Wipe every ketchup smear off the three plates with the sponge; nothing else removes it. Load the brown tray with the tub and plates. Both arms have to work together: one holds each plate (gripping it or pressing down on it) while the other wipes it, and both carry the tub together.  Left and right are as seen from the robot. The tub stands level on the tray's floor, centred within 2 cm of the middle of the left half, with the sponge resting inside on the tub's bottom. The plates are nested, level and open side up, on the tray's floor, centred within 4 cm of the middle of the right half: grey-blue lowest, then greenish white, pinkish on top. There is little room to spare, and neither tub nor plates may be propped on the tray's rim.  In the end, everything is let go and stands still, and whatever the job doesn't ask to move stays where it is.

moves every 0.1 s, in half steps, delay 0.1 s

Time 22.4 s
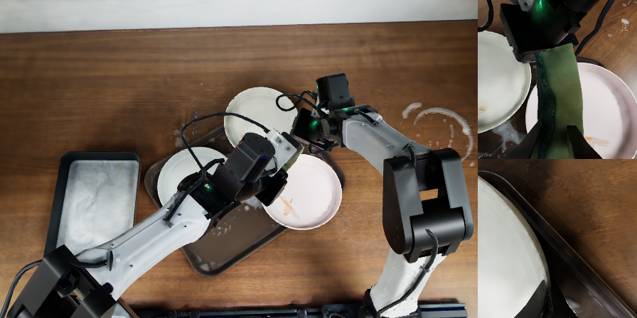C569 R533723353467590529588540476003 L520694321555570545570491429017

L497512497
L497508497
L498508499
L498506499
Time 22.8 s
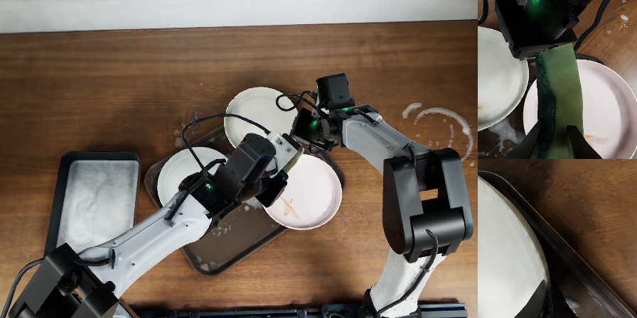C569 R533723353467590529588540476003 L520695321555571544569490429017

L498506499
L498504499
L498504499
L498504499
hold
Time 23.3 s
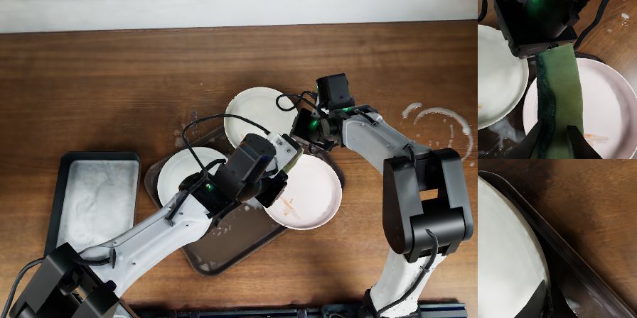C569 R533723353467590529588540476003 L520695321555571543569490429017

hold
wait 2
L476498519
L452498537
L441498544
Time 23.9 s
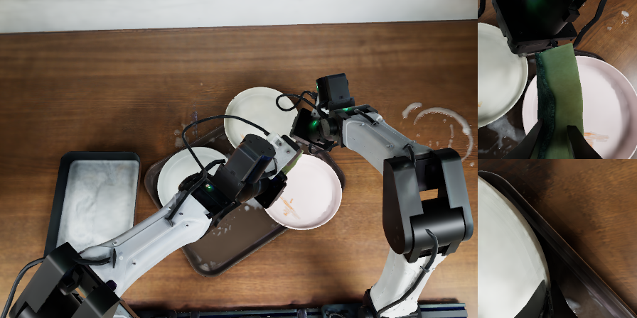C569 R533723353467590529588540476003 L519696321555572543569490429017

L441500559506498500490
L450502562509500502490
L464502553509502502490
L483508562517494508490
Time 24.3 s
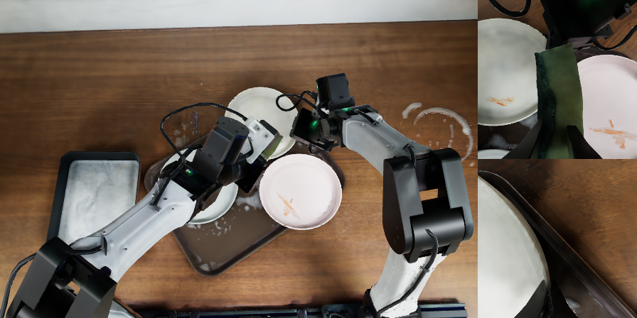C569 R533723353467590529588540476003 L509698330552572545572491431017

L503502576527488510490
L511504584533482514490
L509502582531480517490
L515490575530482513490
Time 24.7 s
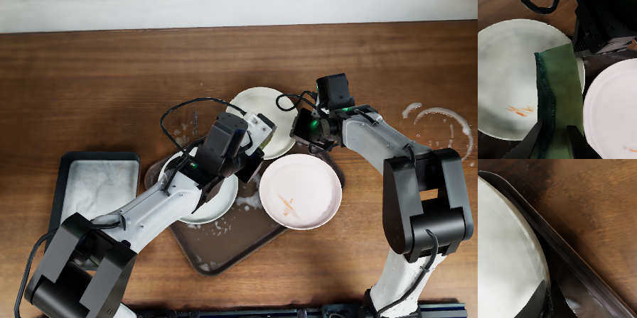C569 R533723353467590529588540476003 L508704338546571553575500434017

L511478559525486508490
L508480547520490505490
L510484541515492502490
L514486538513496501490
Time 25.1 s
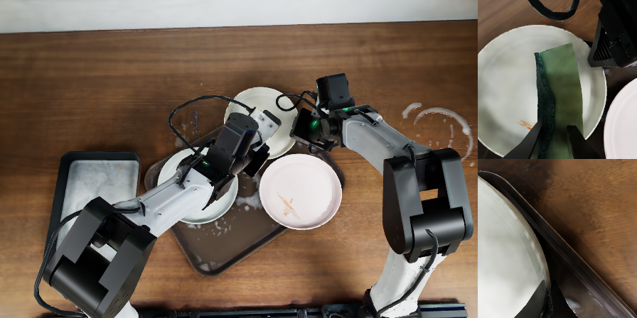C569 R533723353467590529588540476003 L509707344540569561578509438017

L515486533512496499490
L515482533512498499490
L516482531512498497490
L516482531510498498490
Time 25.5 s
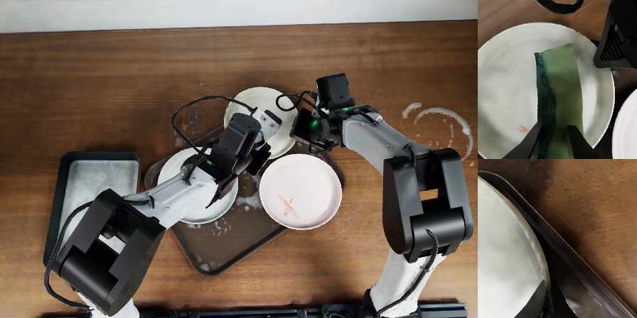C569 R533723353467590529588540476003 L510710345538569562579510439017

L516482531510498498490
L514476530510498498490
L513472528512498497490
L513468526512498497490
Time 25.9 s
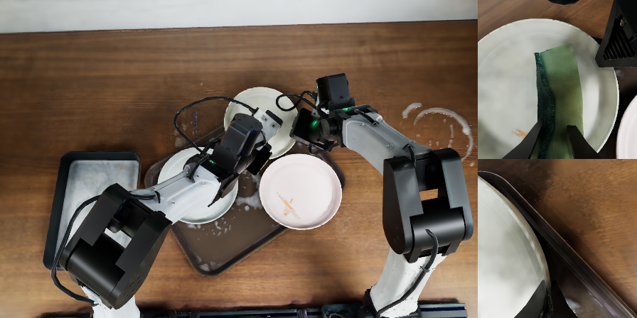C569 R533723353467590529588540476003 L510712346538569561579511439017

L512468524512498497490
L512470524510498498490
L510470524510498498490
L509474518508498498490
